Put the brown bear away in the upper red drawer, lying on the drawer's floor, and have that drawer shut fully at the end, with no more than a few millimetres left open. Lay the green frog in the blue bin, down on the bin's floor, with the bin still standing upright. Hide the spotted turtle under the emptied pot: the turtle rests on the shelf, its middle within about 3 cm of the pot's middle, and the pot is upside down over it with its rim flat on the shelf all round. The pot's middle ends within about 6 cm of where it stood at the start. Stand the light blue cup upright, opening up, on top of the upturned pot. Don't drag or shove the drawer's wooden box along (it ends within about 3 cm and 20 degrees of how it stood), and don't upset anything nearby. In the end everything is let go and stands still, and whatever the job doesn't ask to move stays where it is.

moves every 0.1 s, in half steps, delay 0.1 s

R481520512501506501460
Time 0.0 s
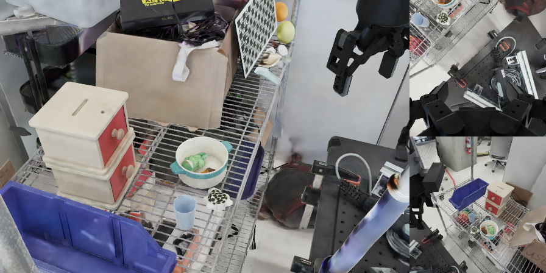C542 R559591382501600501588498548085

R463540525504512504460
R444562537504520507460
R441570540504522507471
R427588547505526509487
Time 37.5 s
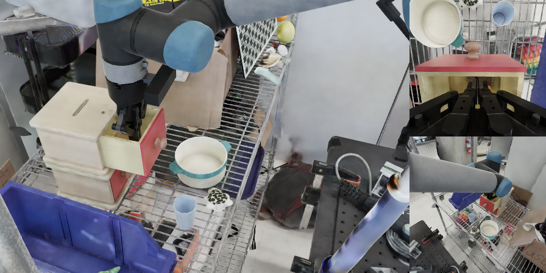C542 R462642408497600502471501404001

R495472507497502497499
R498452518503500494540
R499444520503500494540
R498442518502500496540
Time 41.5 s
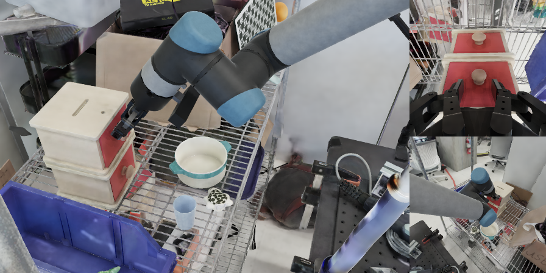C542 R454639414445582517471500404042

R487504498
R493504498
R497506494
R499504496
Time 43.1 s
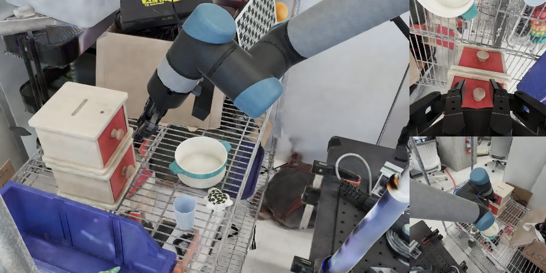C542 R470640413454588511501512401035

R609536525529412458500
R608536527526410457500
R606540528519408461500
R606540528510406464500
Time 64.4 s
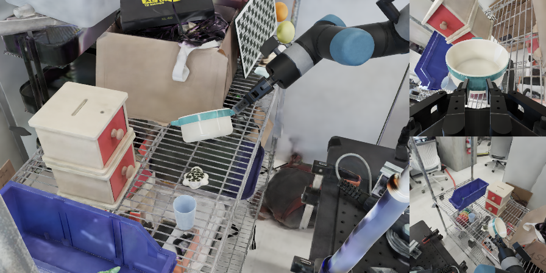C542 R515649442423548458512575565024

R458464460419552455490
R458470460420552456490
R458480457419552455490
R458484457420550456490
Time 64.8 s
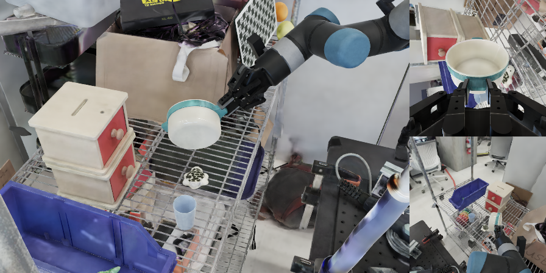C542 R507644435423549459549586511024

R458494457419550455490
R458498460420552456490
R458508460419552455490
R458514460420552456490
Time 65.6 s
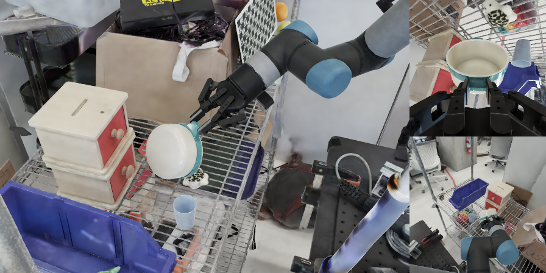C542 R493646420424550459553511416024

R489510488478514488490
R496508493490506495490
R501506499
R501506499
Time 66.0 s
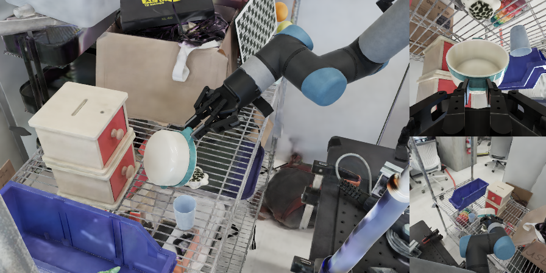C542 R491647419424550459548500412024

R500504500
R500504500
hold
hold
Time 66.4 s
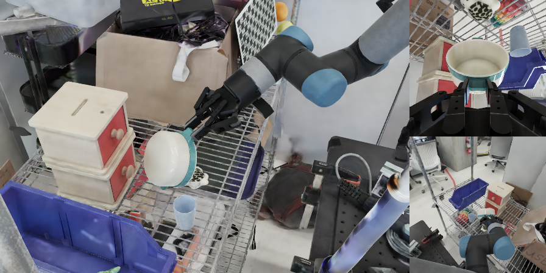C542 R491647419424550459548500412024

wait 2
R501516501
R503534503
R521546511503500494490
R537546520505500490490
R551548527508500485490
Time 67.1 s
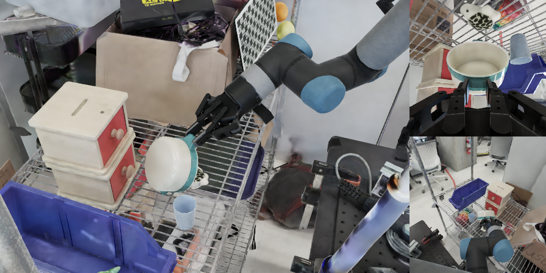C542 R493653420425552459548500412024

R552552528508500485490
R550558525509500483490
R546562523509500483490
R539566519509500483490
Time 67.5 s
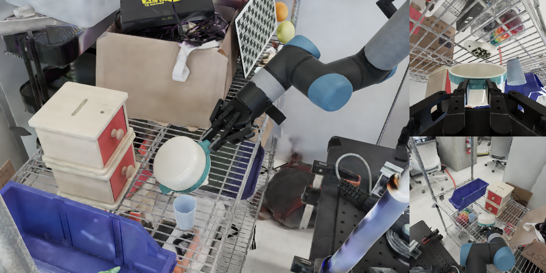C542 R502662425430560462548500412024

R535568517508500482490
R526560514508500485490
R521552511506500486490
R514540506505500490490
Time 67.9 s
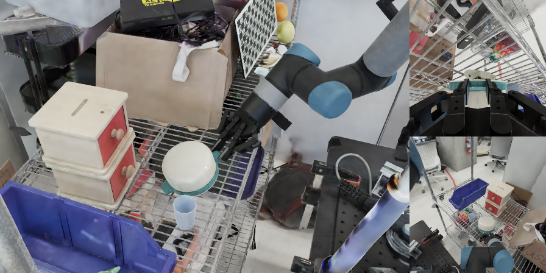C542 R507673427436569465548500412024

R510536505503500492490
R506528503503500494490
R504524502503500494490
R503514500
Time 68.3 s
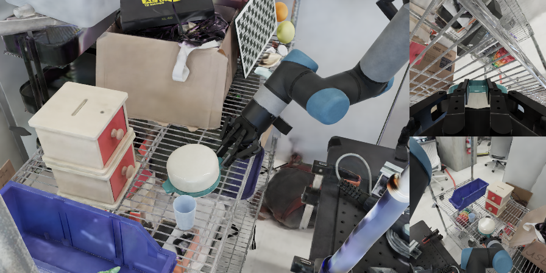C542 R509679428440572467548500412024

R503508500
hold
hold
R500502500501500499526
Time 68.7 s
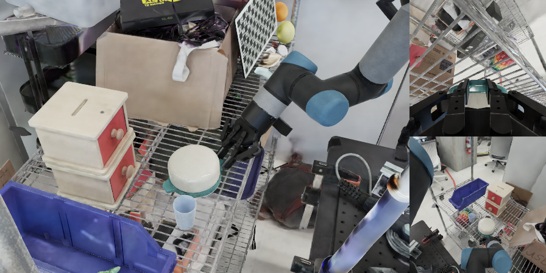C542 R509680428440573467548500412024

R501500501501500499526
R500500500500500500526
R501500499500500500519
R500498500500500500506
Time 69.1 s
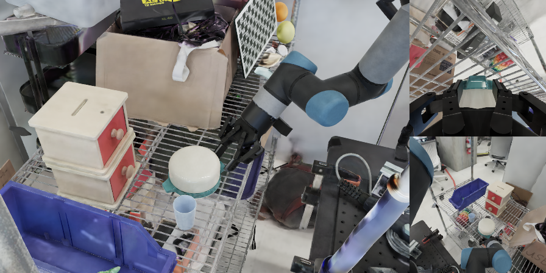C542 R509680428440573467548500412049

hold
hold
hold
hold
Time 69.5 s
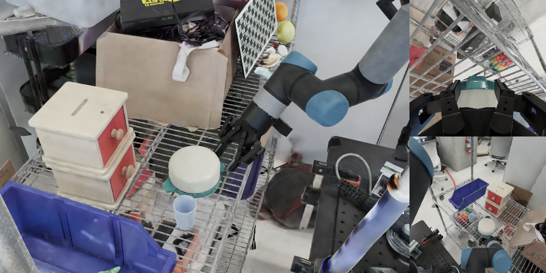C542 R509680428441573467548500412050

R510478508
R522458512
R516420491508500488518
R503398462513500475518
R469402418522500459517
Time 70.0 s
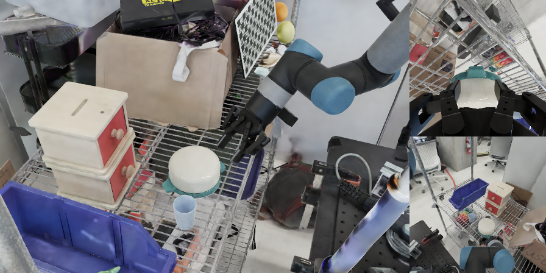C542 R511668427446579470548500412063

R444424391526500452505
R423446370530500446500
R420452370530500446500
R420472370528500448500
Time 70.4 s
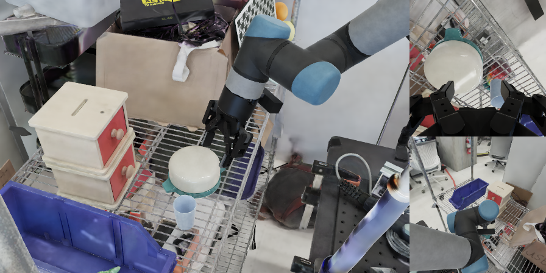C542 R501657409470594483548499412068

R420486373529500449500
R445518410522500464500
R466540445512500478500
R491536481503500492500
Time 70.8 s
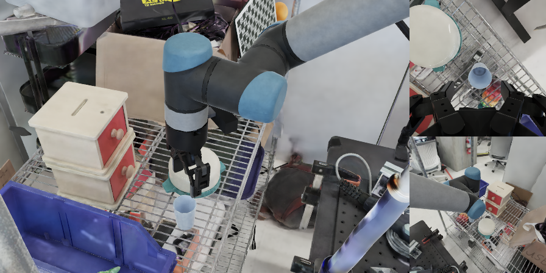C542 R489657388498600499548500412068

R495518491
hold
hold
R500522500
R499540501
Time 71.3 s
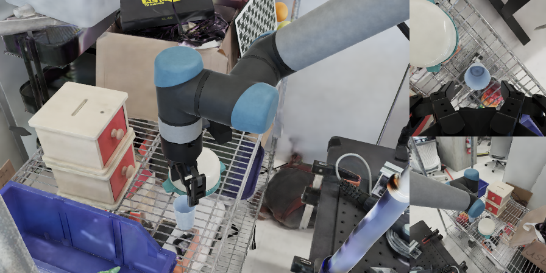C542 R488659387500600500548500412068

R499554501
R500554500
R504552499
R504548499
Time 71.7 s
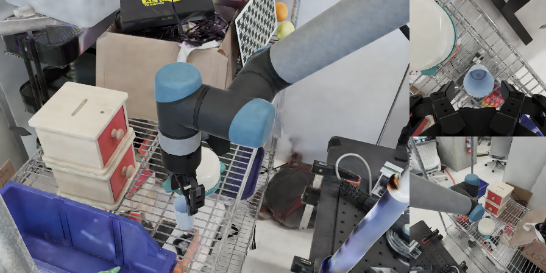C542 R487669387500600500548500412068

R504534499
R501520499
R503508500500500500460
R503506500500500500460
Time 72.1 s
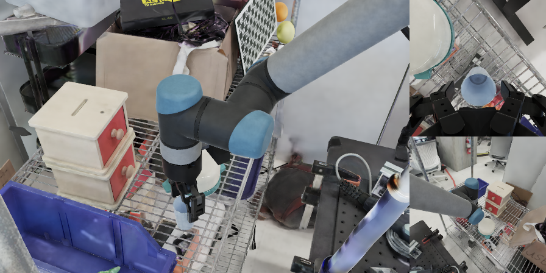C542 R487672387500600500548500412067

R501504499500500500460
R501502499499500499460
R501502499499500499460
R501502499500500500460
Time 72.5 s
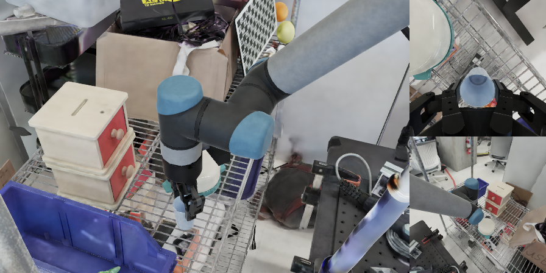C542 R488673387500600500548500412045

R500502500500500500460
hold
hold
hold
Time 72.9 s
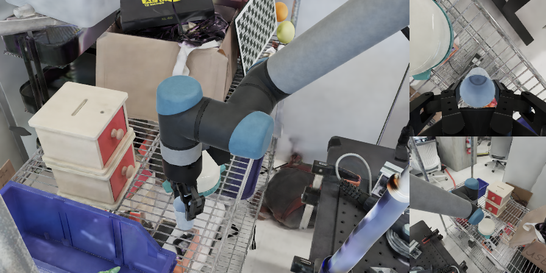C542 R488673387500600500548500412045

hold
R500480500
R501460501
R502422511
R502396523
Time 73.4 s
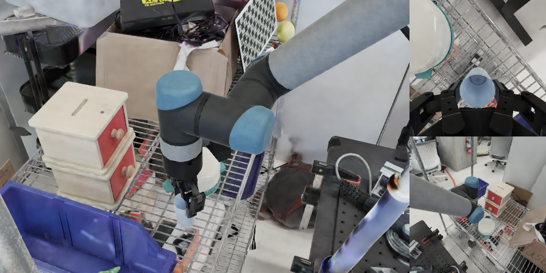C542 R488667387501600499548499412045

R503388551
R505400574
R509432602
R513452615
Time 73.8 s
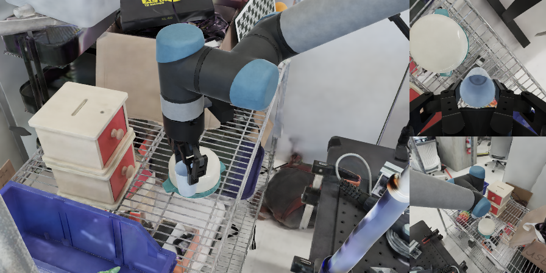C542 R490650399501600499548499412045

R515490618
R514516614
R509540575
R504544543
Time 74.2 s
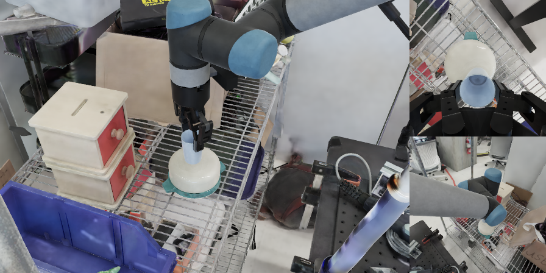C542 R492652419500600499548499412045

R499536511
R500526506
R501512501
R501504501
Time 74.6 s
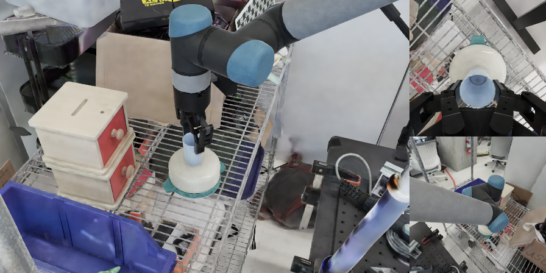C542 R492657420500600500548500412045

hold
hold
R501498501500500500525
R501498501500500500525
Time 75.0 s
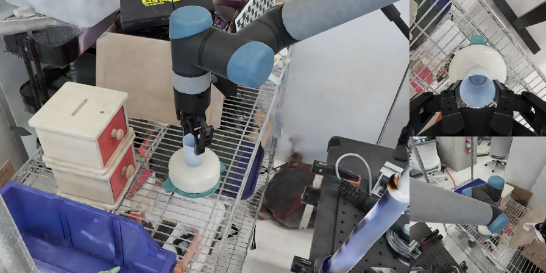C542 R492657420500600500548500412045

R501498501500500500525
R500498500500500500519
R500498500500500500506
hold
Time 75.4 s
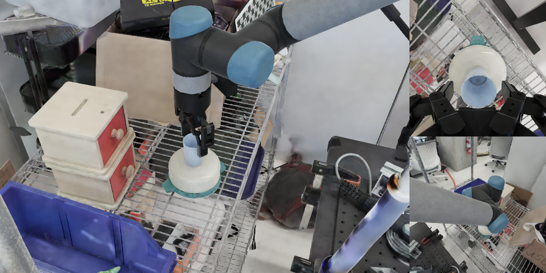C542 R492657420500600499548499412070

hold
R499476501
R499456501
R504418499501500501515
R509396498501500501515
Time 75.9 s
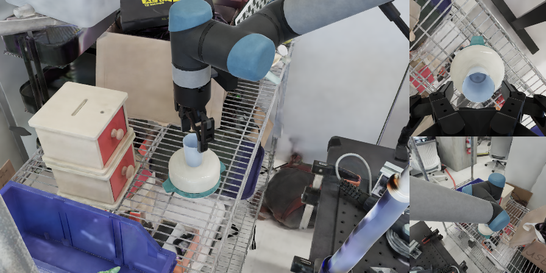C542 R493651419500600499548499412070

R540384485501500501515
R566390475
R573424474
R559454479
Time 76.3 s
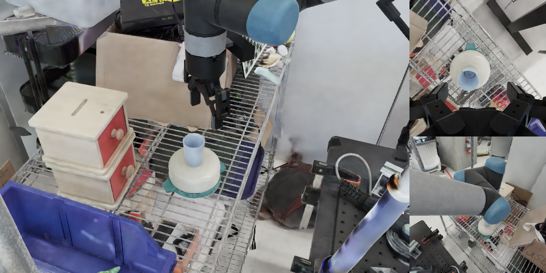C542 R502632416500600500548500412085

R530484489
R514492495
hold
hold
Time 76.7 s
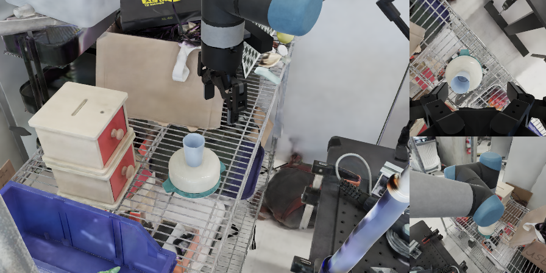C542 R506630414500600500548500412085

hold
hold
hold
hold
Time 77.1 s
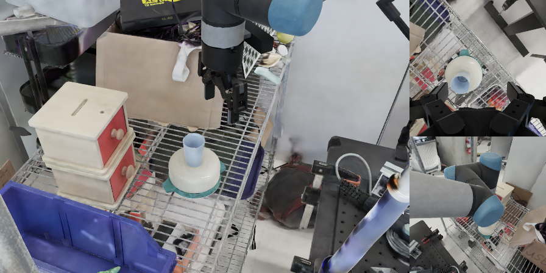C542 R506630414500600500548500412085

hold
hold
hold
hold
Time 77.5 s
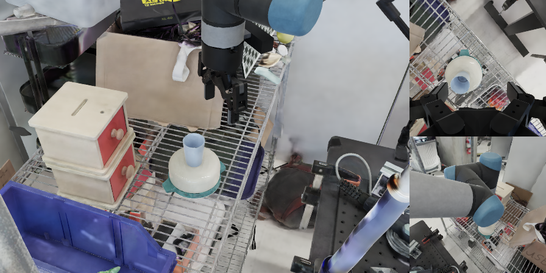C542 R506630414500600500548500412085

hold
hold
hold
hold
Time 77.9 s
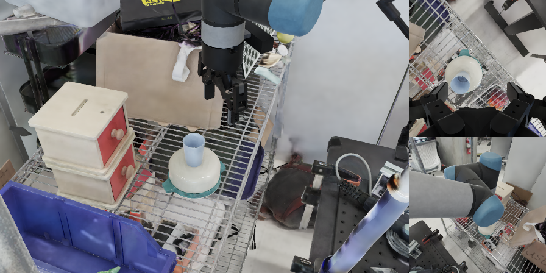C542 R506630414500600500548500412085

done
